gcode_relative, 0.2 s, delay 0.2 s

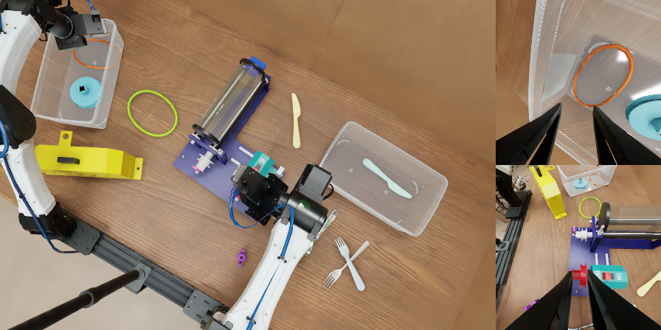R 325 -139 199, 1 69 -72, 100 -4 -3, 21. L 482 492 93, 23 22 -95, -70 -64 -31, 43. Camera 271 -180 959, 14 8 -99, 49 -87 0

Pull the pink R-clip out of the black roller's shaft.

T1 G91 G1 X2.3 Y24.5 Z-7.5 A-4.8 B-0.3 C-0.2 S21.1
T2 G91 G1 X-13.0 Y-19.6 Z13.7 A0.6 B-2.1 C1.0 S59.6
